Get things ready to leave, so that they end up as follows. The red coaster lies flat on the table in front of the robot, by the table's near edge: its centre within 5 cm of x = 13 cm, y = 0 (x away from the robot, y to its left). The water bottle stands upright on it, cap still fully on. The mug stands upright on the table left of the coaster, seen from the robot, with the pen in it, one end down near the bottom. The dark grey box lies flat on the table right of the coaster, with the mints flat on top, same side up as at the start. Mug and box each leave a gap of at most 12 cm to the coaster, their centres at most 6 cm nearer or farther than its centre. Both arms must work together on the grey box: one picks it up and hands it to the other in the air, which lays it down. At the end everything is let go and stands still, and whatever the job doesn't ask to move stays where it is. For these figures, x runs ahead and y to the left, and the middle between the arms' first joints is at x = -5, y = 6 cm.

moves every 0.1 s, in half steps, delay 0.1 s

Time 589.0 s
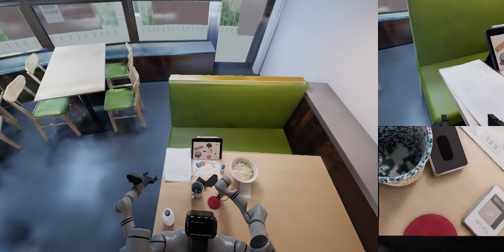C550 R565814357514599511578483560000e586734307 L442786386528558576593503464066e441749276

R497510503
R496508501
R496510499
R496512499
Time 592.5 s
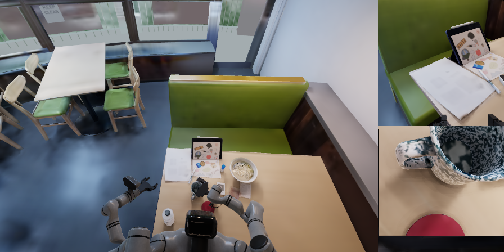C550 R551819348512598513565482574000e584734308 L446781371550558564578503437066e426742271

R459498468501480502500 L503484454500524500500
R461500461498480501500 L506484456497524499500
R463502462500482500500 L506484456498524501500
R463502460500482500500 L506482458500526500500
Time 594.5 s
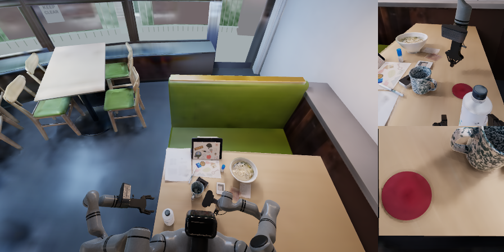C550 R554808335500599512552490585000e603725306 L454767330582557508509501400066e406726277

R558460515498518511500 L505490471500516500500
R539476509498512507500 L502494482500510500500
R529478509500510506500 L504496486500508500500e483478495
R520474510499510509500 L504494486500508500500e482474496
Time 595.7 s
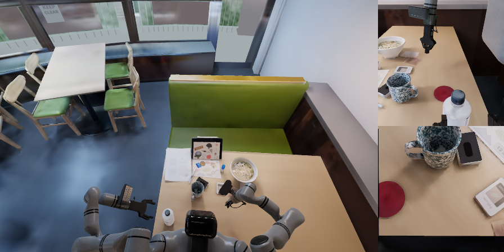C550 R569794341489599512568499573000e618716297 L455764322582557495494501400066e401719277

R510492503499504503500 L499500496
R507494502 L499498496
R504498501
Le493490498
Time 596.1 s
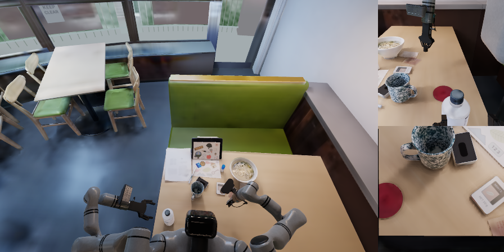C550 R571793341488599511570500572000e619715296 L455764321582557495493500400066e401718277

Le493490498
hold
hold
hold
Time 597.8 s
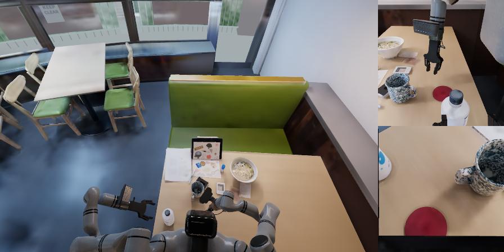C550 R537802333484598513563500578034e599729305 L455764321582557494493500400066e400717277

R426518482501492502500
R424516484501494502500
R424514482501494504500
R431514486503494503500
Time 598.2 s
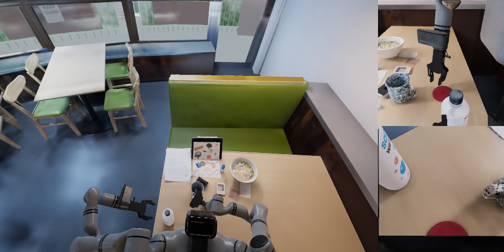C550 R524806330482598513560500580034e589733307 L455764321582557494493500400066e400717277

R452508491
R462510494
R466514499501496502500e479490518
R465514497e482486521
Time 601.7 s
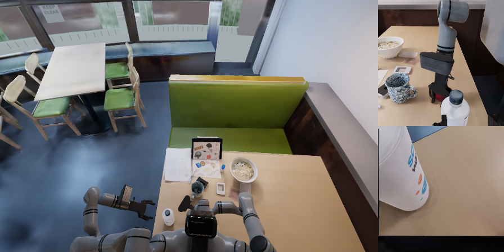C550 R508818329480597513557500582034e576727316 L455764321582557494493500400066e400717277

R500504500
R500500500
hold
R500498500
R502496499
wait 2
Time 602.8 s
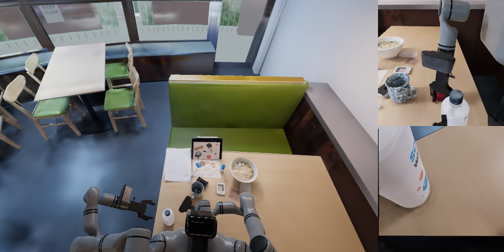C550 R509817328480597514557500582034e578727316 L455764321582557494493500400066e400717277

R537502478
R537502478
R535502479
R534502482
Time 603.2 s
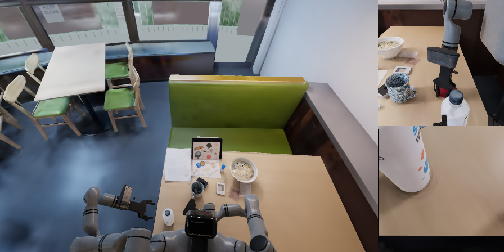C550 R515817324480597514557500582034e584727314 L455764321582557494493500400066e400717277

R529502486
R523502488
R510484499
R502468506
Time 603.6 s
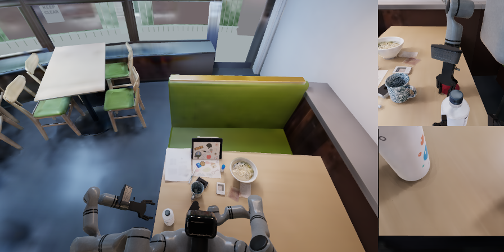C550 R520817321480597513557500582034e589727313 L455764321582557494493500400066e400717277

R523464522
R550468527
R560474532
R559474530e557476486
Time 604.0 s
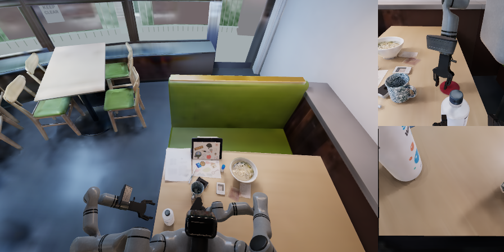C550 R525810325480597513556500583034e594722314 L455764321582557494493500400066e400717277

R563474529e559474481
R569476529
R545486518
R545484518499504498500
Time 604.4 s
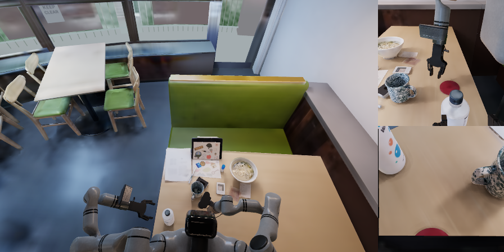C550 R537805331480597513557500582034e605716312 L455764321582557494493500400066e400717277

R553480517497504499500
R569476527499508498500
R546486516499506498500
R546486511499508498500
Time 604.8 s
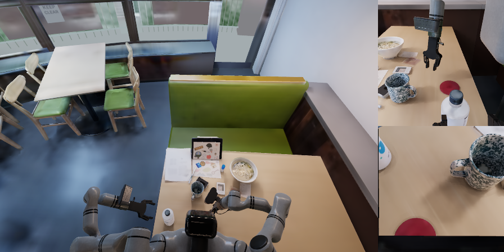C550 R547801335482597513559500581034e612710310 L455764321582557494493500400066e400717277

R556480514497510499500
R572478519497512497500
R547488513499508496500e522488479
R541490509499508496500e517494481
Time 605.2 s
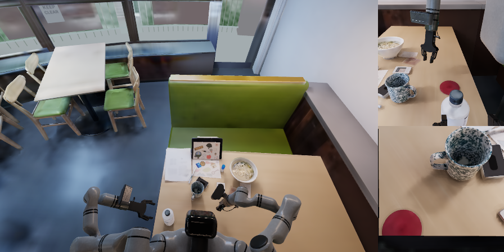C550 R557797338484598513563500577034e617704306 L455764321582557494493500400066e400717277

R540490505497508497500
R546488509497508497500
R537490508497506499500
R530492506499506498500
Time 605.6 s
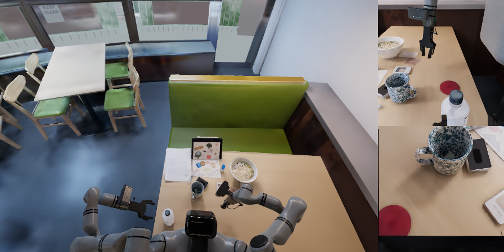C550 R564795340486598512567500575034e620702304 L455764321582557494493500400066e400717277

R520496503
R516496503499504498500
R513496502
R514496504
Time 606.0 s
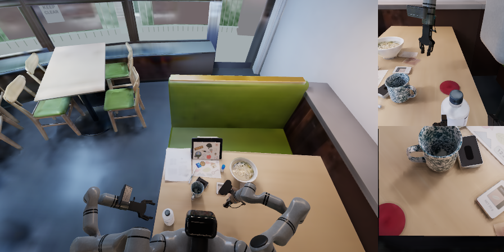C550 R568794341487598513569500573034e622700302 L455764321582557494493500400066e400717277

R513496502498502501500
R515498501
R514498504500504500500
R509498501
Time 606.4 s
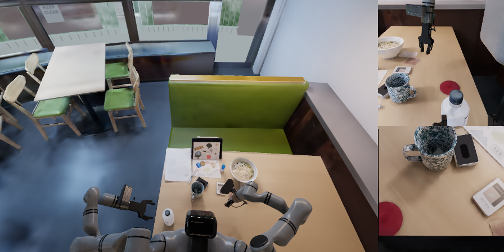C550 R570793341487598512569500572034e623699302 L455764321582557494493500400066e400717277

hold
hold
hold
L517504500500500500488
L534510501500500500488
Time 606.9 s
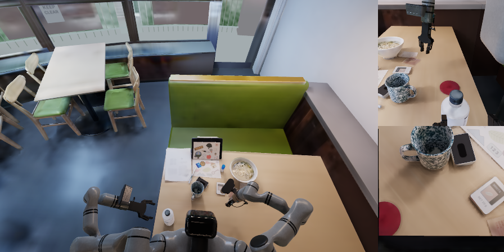C550 R571793341487598512570500571034e623698301 L455764321582557494493501400064e401718277

L553518500500500500492
L566520500
L555516500
L549520500
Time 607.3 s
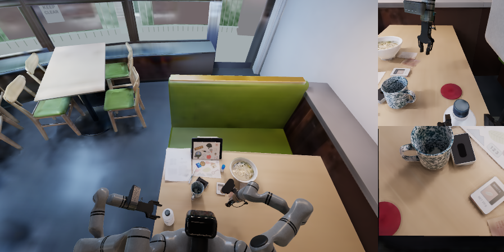C550 R571793341487598512570500571034e623698301 L466767321581558494493501400054e403721275

L546526499
L535518498
L527516499
L527518497
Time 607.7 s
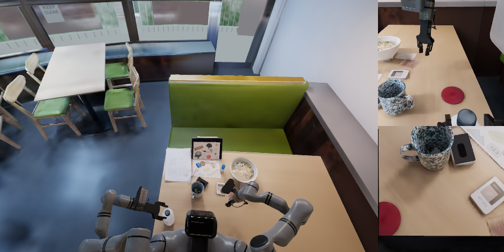C550 R571793341487598512570500571034e623698301 L473771321581558494493501400054e406725275

L518512498
L506504500500500500460
L503502501500500500460
L503500501500500500460
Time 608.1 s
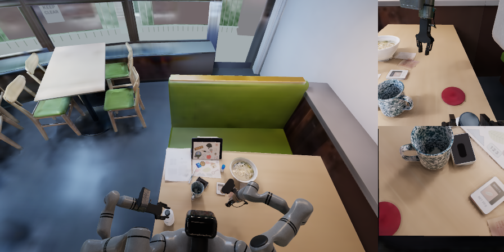C550 R571793341487598512570500571034e623698301 L476773321581558494493501400036e407727274

L502500499500500500471
L502500499500500500471
L502500499499500498471
L500486500
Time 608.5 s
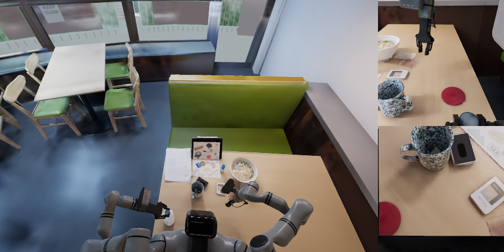C550 R571793341487598512570500571034e623698301 L476773321582558494493501400030e407727274

L500474500
L500468500
L498468501
L498480501
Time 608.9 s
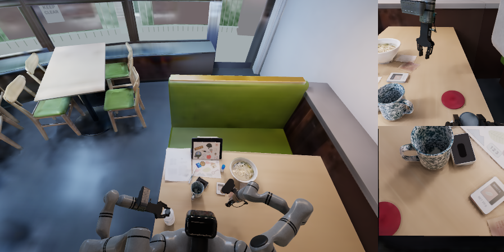C550 R571793341487598512570500571034e623698301 L476768321582557494493500400030e406726275

L498492501
hold
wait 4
L518500498
L538500495
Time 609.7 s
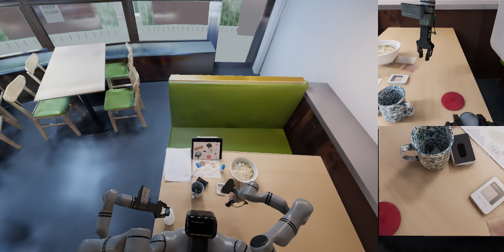C550 R571793341487598512570500571034e623698301 L477767321582557494493500400030e406725275

L559502492
L569502491
L567502491
L568500493
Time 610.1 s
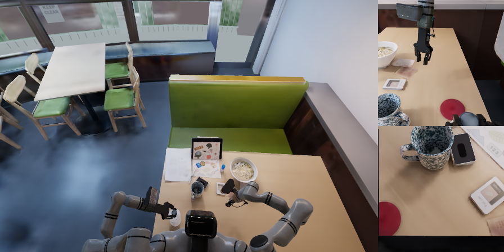C550 R571793341487598512570500571034e623698301 L488767319582558494493500400030e408728275

L571500492
L576498492
L547498496
L549498495
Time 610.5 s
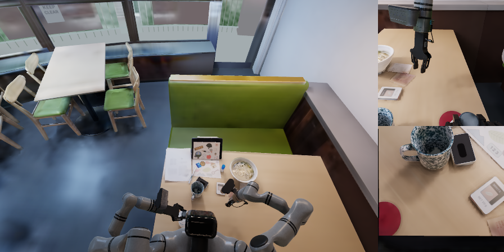C550 R571793341487598512570500571034e623698301 L501767317582557494492500400030e413733277

L563502493
L578498492
L548498498
L549496495
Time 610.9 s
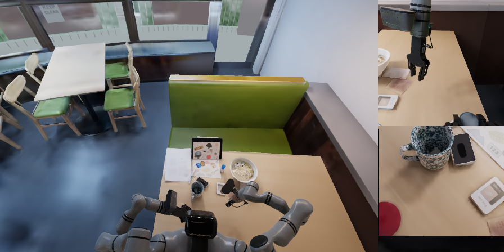C550 R571793341487598512570500571034e623698301 L512767315582558494492500400030e418737280

L561500493
L569496492
L550496497
L539500497
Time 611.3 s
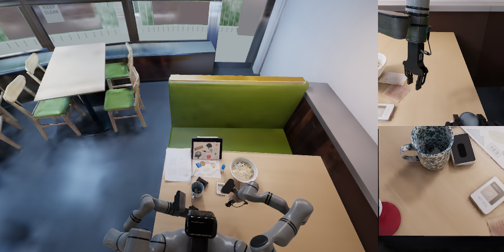C550 R571793341487598512570500571034e623698301 L523767314581558494493500400030e423741283

L535504496
L533504497
L527502499
L523502498
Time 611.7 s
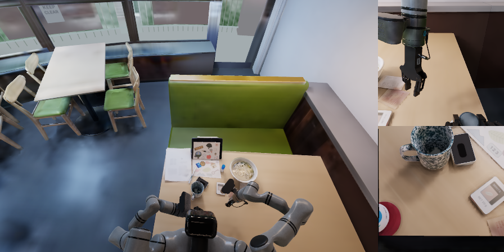C550 R571793341487598512570500571034e623698301 L529768313582558494492500400030e427743284

L516502498
L509506501
L505510502
L504514501
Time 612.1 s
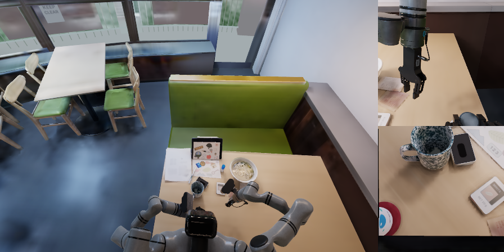C550 R571793341487598512570500571034e623698301 L532769313582557494492501400030e429744285

L504514499
L502508499500500500521e492496501
L503502501500500500521e491494505
L501500502502500499518
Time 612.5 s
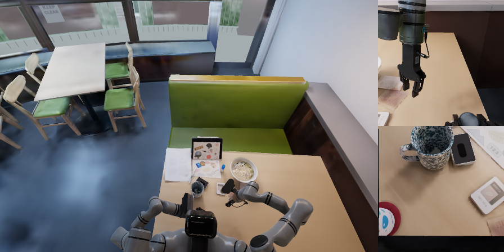C550 R571793341487598512570500571034e623698301 L532771313582557494492501400038e429744284

hold
hold
hold
hold
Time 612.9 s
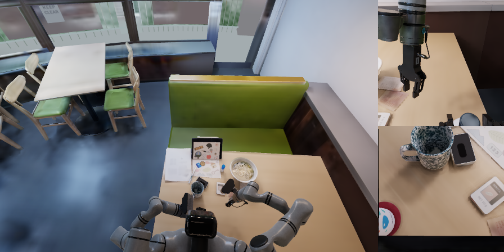C550 R571793341487598512570500571034e623698301 L532771313582557494492501400049e428743284

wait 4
L485490501
L471480502
L451480517498496505485
L441486531497494510485
L451490528501496508491
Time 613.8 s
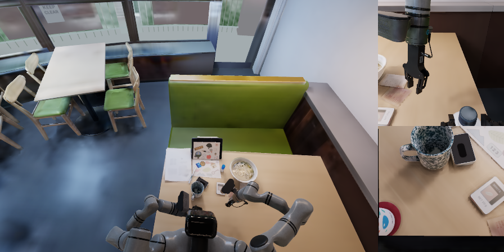C550 R571793341487598512570500571034e623698301 L525768315581558495494500400040e424741285

L464506536500496511500
L467520552497492516500
L468524564498490518500
L469524564500490519500
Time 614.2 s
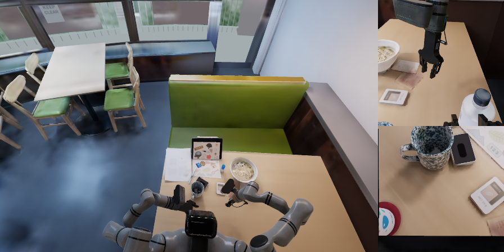C550 R571793341487598512570500571034e623698301 L517770324576565499499499400035e421737291

L471524563500488519500
L474522564500490517500
L475522566500490517500
L479522567500488517500
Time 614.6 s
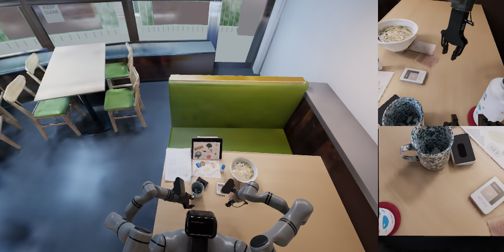C550 R571793341487598512570500571034e623698301 L512775337567575504508498400035e421734300

L482522568500490517500
L484524569498490518500
L488522568498490520500
L492520562500490517500
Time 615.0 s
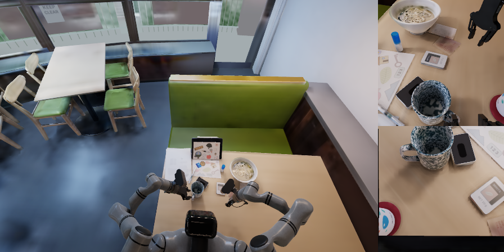C550 R571793341487598512570500571034e623698301 L507781351556582508517498401035e425730310

L499510539501494510500
L499510532499496509500
L499512534499496509500
L499510534499496509500
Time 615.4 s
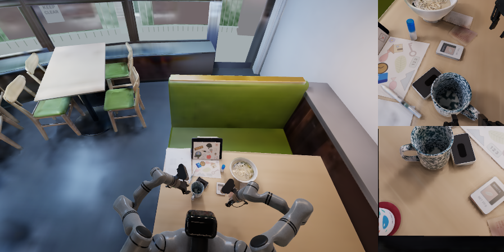C550 R571793341487598512570500571034e623698301 L506784360548587510522500402035e429727317

L502508525498496507500
L502506523
L503504514499498503500
L502502512501498502500
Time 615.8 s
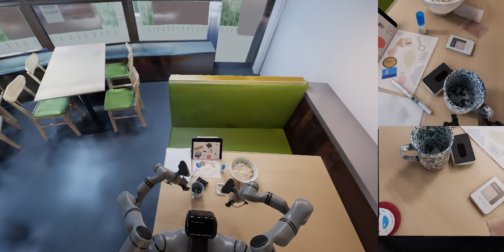C550 R571793341487598512570500571034e623698301 L505786366544589511524500403035e432725321

L504502511501498502500
L502506512499498504500
L503504514
L504502511499498503500
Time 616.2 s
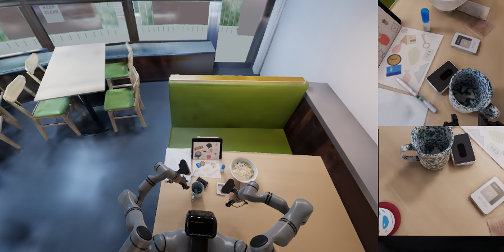C550 R571793341487598512570500571034e623698301 L504787369541590512526501403035e434724322

L504500505
L504500501
hold
hold
